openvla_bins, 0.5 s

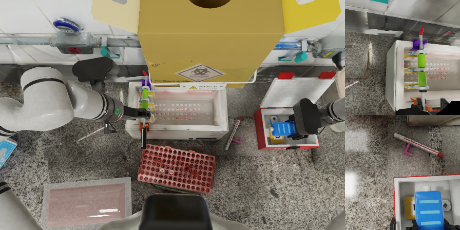R 428 50 780, -10 29 95, -1 -96 29, 48. L -97 4 637, 30 11 95, 95 -8 -29, 39. Camera 845, 0 -29 -96

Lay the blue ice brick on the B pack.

123 135 153 128 128 129 41 128 128 128 128 128 128 164
